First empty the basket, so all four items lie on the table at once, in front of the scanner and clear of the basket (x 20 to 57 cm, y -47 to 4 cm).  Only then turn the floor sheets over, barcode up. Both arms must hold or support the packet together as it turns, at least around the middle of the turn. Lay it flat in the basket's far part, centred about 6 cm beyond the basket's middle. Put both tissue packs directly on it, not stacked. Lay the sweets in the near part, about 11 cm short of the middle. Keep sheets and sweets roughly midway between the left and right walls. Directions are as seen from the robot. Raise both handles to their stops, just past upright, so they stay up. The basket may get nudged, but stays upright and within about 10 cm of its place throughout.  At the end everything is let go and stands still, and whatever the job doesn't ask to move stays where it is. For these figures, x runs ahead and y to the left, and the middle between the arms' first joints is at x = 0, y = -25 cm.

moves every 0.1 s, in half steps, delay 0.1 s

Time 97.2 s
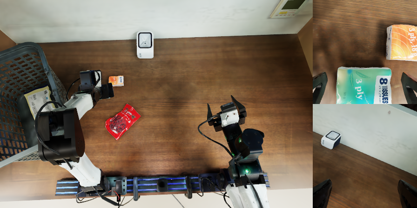C570 R556663313482515597592467522079 L430717350493585553599499514095

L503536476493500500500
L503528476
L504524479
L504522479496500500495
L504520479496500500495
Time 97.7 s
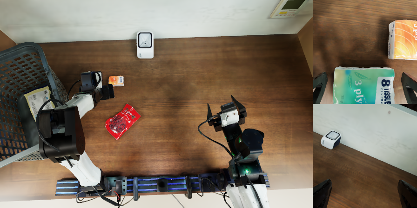C570 R556663313482515597592467522079 L430720349493585552599499514094

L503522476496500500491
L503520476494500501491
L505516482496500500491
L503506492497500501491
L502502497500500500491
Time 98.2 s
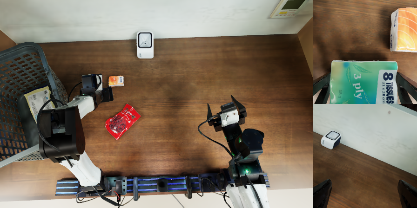C570 R556663313482515597592467522079 L431722347494586551599499514077

L501500498500500500491
L501500498500500500491
L501500498500500500491
L501500498500500500491
L501500498500500500491
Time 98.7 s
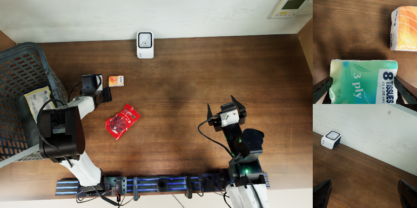C570 R556663313482515597592467522079 L431722347494586551599499514065

L501500498500500500491
L501500498500500500495
L501500498500500500495
L501500498500500500495
L501500498498500499506
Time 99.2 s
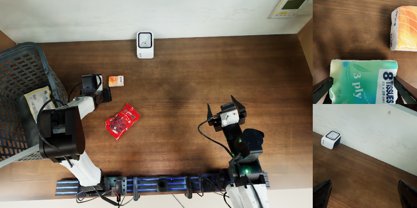C570 R556663313482515597592467522079 L431722347494586551599499514065

hold
hold
L500478500
L499458502
L497408508503498502500
L495366518508494503500
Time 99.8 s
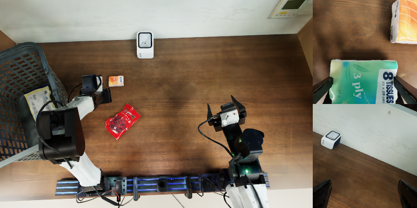C570 R556663313482515597592467522079 L431722343494589546599499514065

L489310543518490505500
L483274560529486506500
L481266557531484508500
L480274547526484507500
L477280537526484507500
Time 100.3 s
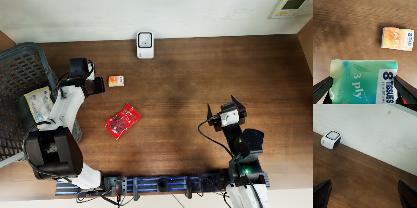C570 R556663313482515597592467522079 L429688344491590543598501520065

L473280535526482507500
L462280523529482506500
L449282520529480506500
L417320504524480503500
L383354495521480504500
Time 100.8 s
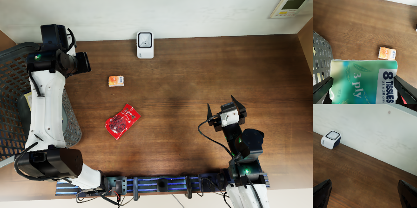C570 R556663313482515597592467522079 L423648346484584552596501529065

L352412480514482500500
L345446473511488498500
L344488466508494495500
L348512468508498495500
L365552478505500496500
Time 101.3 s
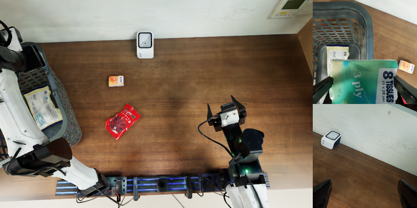C570 R556663313482515597592467522079 L392638338476582551589498545065

L379588485500502496500
L404630494493502493500
L418648498492498495500
L435660502492496495500
L445666501490494496500
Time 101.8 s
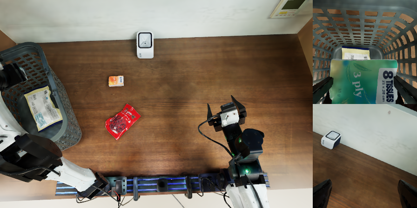C570 R556663313482515597592467522079 L367660335475583550587497550065

L453670499490492496500
L460672496489488498500
L472660492489490498500
L479644489491490499500
L485606490496492500500
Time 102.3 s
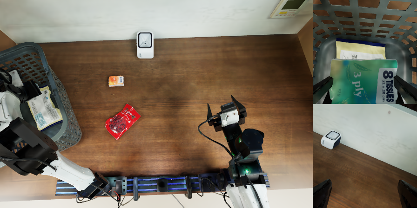C570 R556663313482515597592467522079 L361695336475585545585497553065

L488578490497492501500
L488540493498494499500
L486518496
L486512496
L486512496
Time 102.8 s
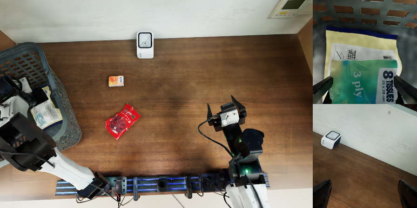C570 R556663313482515597592467522079 L361706335474586544584498554065

L486512496500494500532
L488512497500494500532
L489508498500496500517
L493502500
L493498500
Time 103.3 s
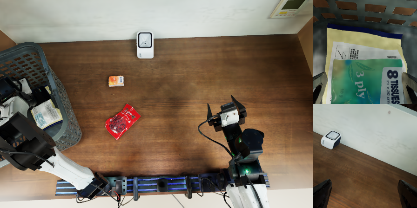C570 R556663313482515597592467522079 L360707335474586543583498555095

L494498501
L496498500
L496500500
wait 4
L498480499
L497462501
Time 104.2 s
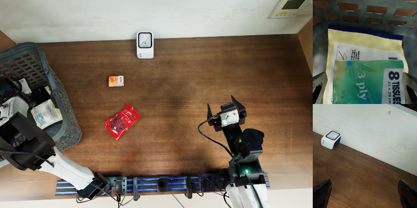C570 R556663313482515597592467522079 L360707335474586543583498555095

L497420501
L496378507
L502326520514506509500
L510286525523510512500
L528260527531514515500
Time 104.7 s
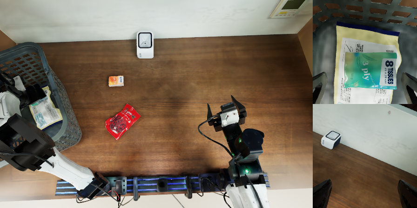C570 R556663313482515597592467522079 L360697332478590537582497556095

L543252529535518515500
L571264533535522512500
L589280535531526510500
L627310547526530512500
L651330557524532515500
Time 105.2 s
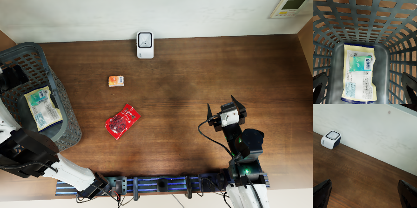C570 R556663313482515597592467522079 L366660335477585547586495551095

L676374562516530515500
L683404559512526515500
L681446550505522515500
L674470546501520513500
L658508538499516509500
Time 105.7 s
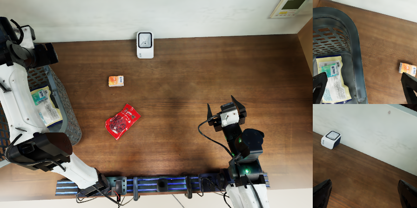C570 R556663313482515597592467522079 L403648352483582554596501528095

L645544532494514506500
L625584522490512501500
L615604520488510497500
L606622515484510495500
L604634516484512492500
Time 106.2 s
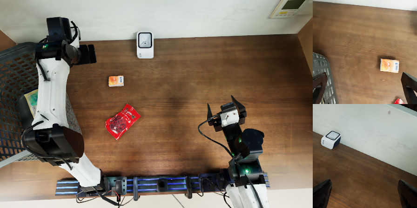C570 R556663313482515597592467522079 L426663360487585551598504519095

L597654514482512491500
L593662509480512490500
L582656502480512490500
L572648498483514489500
L556614493488512490500
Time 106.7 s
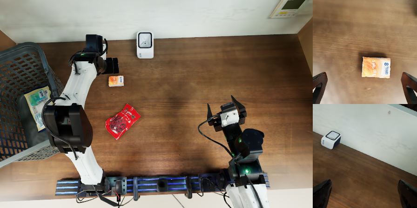C570 R556663313482515597592467522079 L441695365492590543599503512095

L544588487491510492500
L536542487495508492500
L532516490497508493500
L533502493499508494500
L533500493499506494500
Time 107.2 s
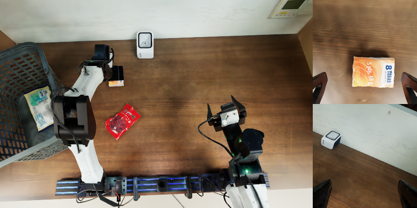C570 R556663313482515597592467522079 L443709365494592539599502510095

L530500493499506494500
L530500493499506494500
L526500493499506494500
L516500494
L508498495
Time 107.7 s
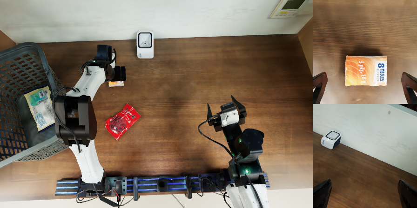C570 R556663313482515597592467522079 L447710364498592538600500507095

L503494499
L500494500
L500492500
L499492502
L499492502
L499492502
L499492502
L499492502
L499492502
L499492502
L499492502
L499492502
L499494502
L499494502
L499494502
L499494502
L499494502
hold
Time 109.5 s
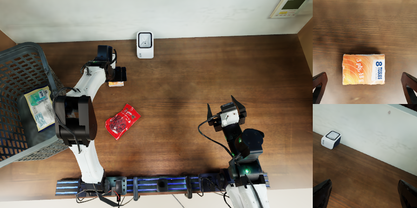C570 R556663313482515597592467522079 L447710364498593538600499507095

hold
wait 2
L499518502501500503500
L499534502
L500538500
L500548493
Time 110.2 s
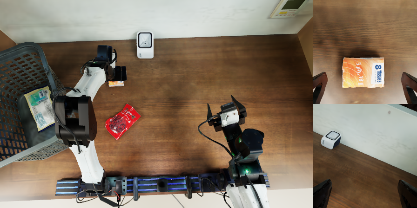C570 R556663313482515597592467522079 L447710365498591540600499507095

L500554493
L501560491493502503500
L500562488492502502500
L500562488491502504500
L499564487489502502500
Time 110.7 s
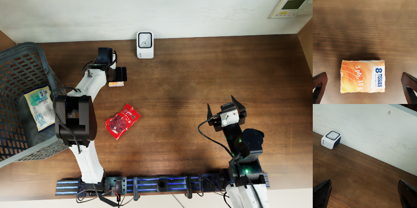C570 R556663313482515597592467522079 L447711366498590543600498507095

L499568487489502502500
L500574486489502502500
L499576483486502503500
L499570483486502503500
L498562485486502503500
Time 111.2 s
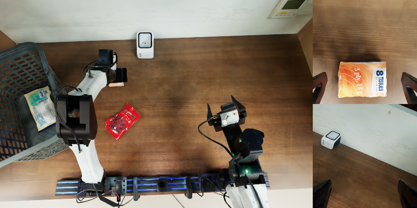C570 R556663313482515597592467522079 L447714366499590544600498507095

L500556486489502502495
L500556486489502502495
L500556486489502502491
L500556486488502504491
L500548486489502502491
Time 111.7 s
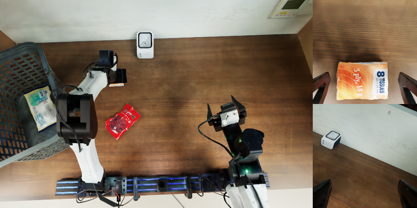C570 R556663313482515597592467522079 L447718365498591542600498507084

L499528490493502503491
L499508497499502502491
L501498503502500501491
L499498502500500500491
L499498502500500500491
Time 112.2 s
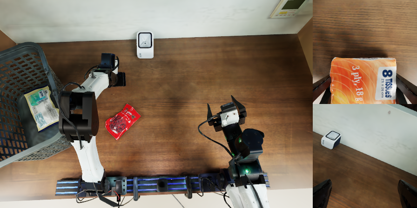C570 R556663313482515597592467522079 L447721364498592539600499506069

L499498502500500500491
L499498502500500500491
L499498502500500500491
L499498502500500500495
L499498502500500500495
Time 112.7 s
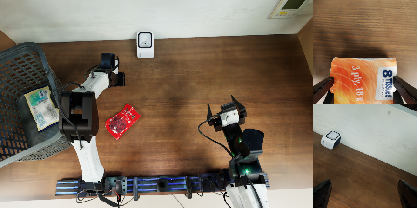C570 R556663313482515597592467522079 L447721364498592539600500506064

L499498502500500500495
L499498502500500500506
hold
hold
L499480502
L499460502
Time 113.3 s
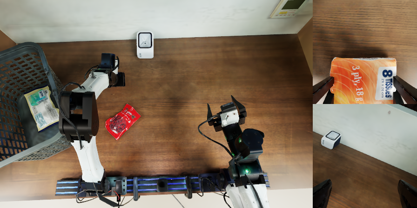C570 R556663313482515597592467522079 L447721363498592539600500506064

L496416502503496502500
L493374507509494501500
L482324510518490502500
L472282515527486503500
L458268507530482505500
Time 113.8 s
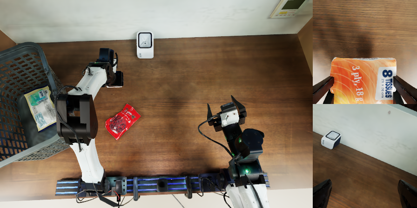C570 R556663313482515597592467522079 L446711358496596529600502506064

L449276498530480505500
L434292484527478505500
L426302475526476504500
L422304467526476504500
L421304464528478504500
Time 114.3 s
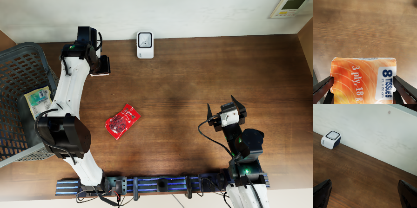C570 R556663313482515597592467522079 L437675354489593535599505515064

L412310456530478505500
L405320447530480505500
L388344434527480503500
L376366426525482502500
L367402418522484499500
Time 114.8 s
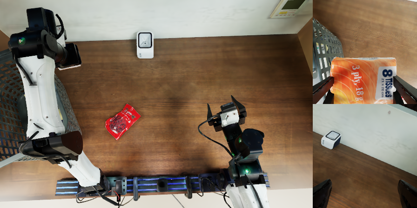C570 R556663313482515597592467522079 L417646345482589541595506531064

L367428418519488496500
L371466416515492495500
L375490421513492494500
L398538433507494493500
L415576447503494492500
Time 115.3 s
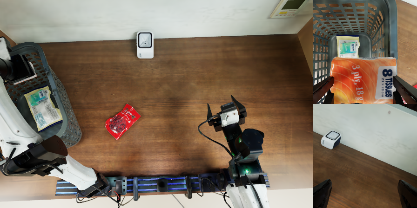C570 R556663313482515597592467522079 L382643327476588542588501547064

L440612460499494490500
L453624466498492492500
L468628468497490493500
L474628470498488496500
L479628473499486497500
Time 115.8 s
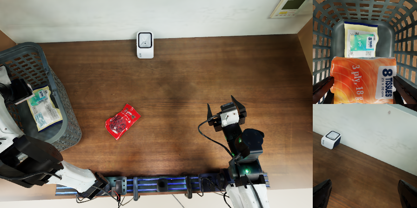C570 R556663313482515597592467522079 L370672323479591536585499553064

L481632474497484498500
L489622476497484498500
L494620480495486497500
L498602480496488495500
L500582481497490493500
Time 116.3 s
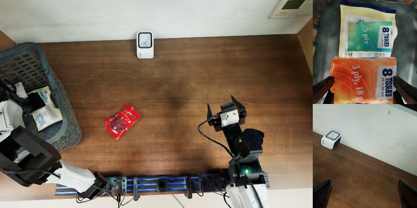C570 R556663313482515597592467522079 L367698322477591534582500557064

L500544486500492496500
L499520487501492498500
L498508489501494498500
L496506488501494498500
L498504489501494498532
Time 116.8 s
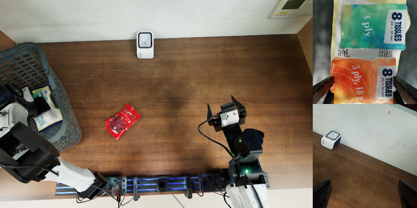C570 R556663313482515597592467522079 L368705321477592532582500557064

L498504489501494498532
L498504492501494498517
L499500494
hold
L498496499
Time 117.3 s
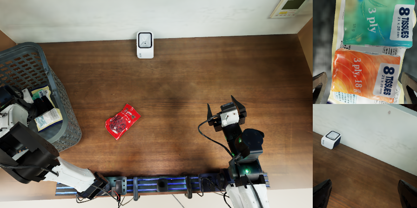C570 R556663313482515597592467522079 L367706319478592532580499560095

L500496500
L500496500
L500496500
L499494502
L499494502
L499494502
L499494502
L499494502
L499494502
L499494502
L499494502
L499494502
L499494502
L499494502
L499494502
L499494502
L499496502
